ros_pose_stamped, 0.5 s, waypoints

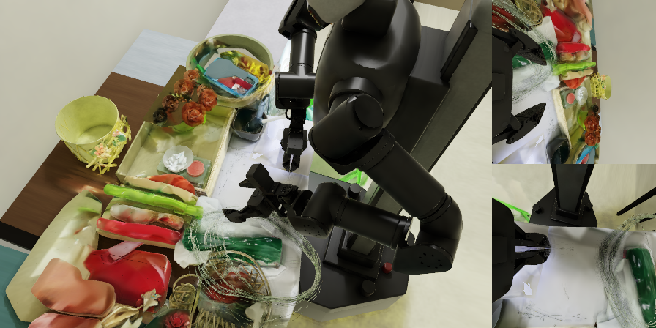R 136 -9 36, -5 25 -97, 98 21 0, 1. L 263 233 173, 80 -11 -59, -15 -99 -1, 92. Camera 14 756 1264, 19 -50 -84, -94 -35 0
right_pose: {position: {x: 0.1356, y: -0.0093, z: 0.0361}, orientation: {x: -0.623, y: -0.772, z: -0.081, w: 0.097}}
right_gripper: {position: 0.0012}
left_pose: {position: {x: 0.2627, y: 0.2330, z: 0.1730}, orientation: {x: 0.890, y: -0.070, z: 0.450, w: 0.029}}
left_gripper: {position: 0.0924}

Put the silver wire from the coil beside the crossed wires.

right_pose: {position: {x: 0.2784, y: 0.0404, z: 0.0379}, orientation: {x: -0.622, y: -0.772, z: -0.081, w: 0.100}}
right_gripper: {position: 0.0000}
